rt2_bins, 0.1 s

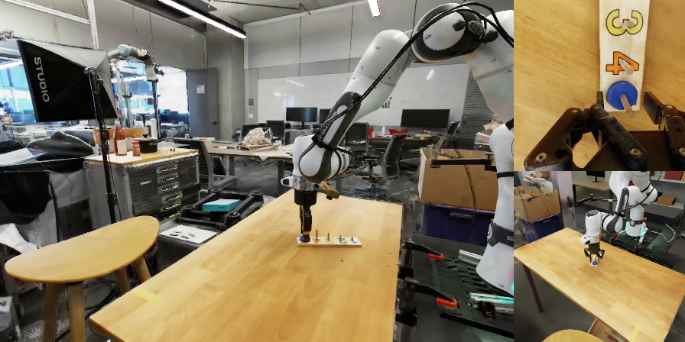R 535 -2 35, -3 1 -100, -47 88 2, 49. Camera 244 809 445, 50 -84 -21, -86 -51 0

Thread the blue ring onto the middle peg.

0 128 128 128 128 128 128 107
